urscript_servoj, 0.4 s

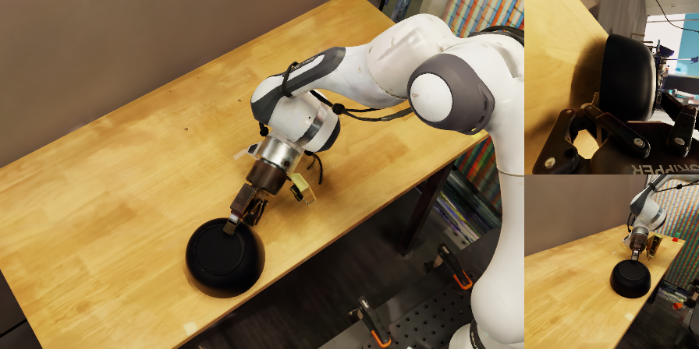R joints -11 42 22 -113 52 113 -58, 457 293 65, -41 82 -40, -19 35 92, 83. Camera -84 556 1181, 48 -29 -83, -52 -86 0
servoj([-0.1893, 0.7404, 0.3771, -1.9671, 0.9160, 1.9723, -1.0067])
rq_move(0)

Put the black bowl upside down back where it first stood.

servoj([-0.2273, 0.7801, 0.3136, -1.8675, 0.8388, 1.8733, -0.9782])
